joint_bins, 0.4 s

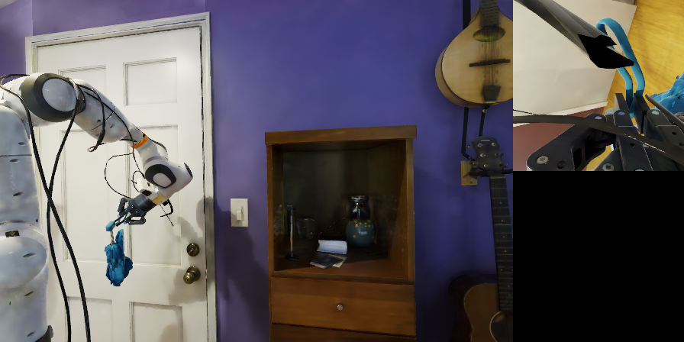R joints -12 -6 22 -131 51 94 132, 363 267 -295, -43 69 -58, 40 -42 -81, 13. Camera -155 -722 -97, 84 55 -1, 55 -84 -2

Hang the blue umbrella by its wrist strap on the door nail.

138 127 138 123 160 159 132 0
